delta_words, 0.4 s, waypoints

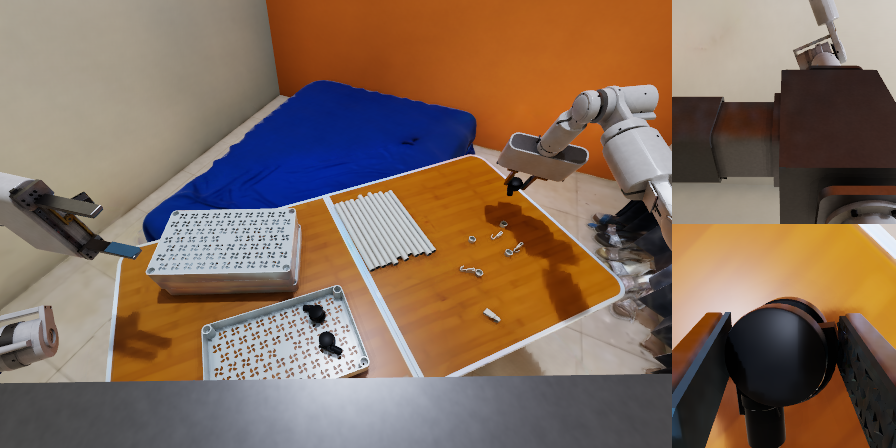R 518 575 625, 16 92 35, 90 1 -44, 38. L -341 348 269, 97 0 -23, 0 -100 0, 94. Base. Camera 668, 0 77 64, 100 0 0

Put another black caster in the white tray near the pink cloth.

R left 143 down 8 near 2 tipaway 1 ccw 13 close 38 L right 0 tipaway 0 open 1 B500500499
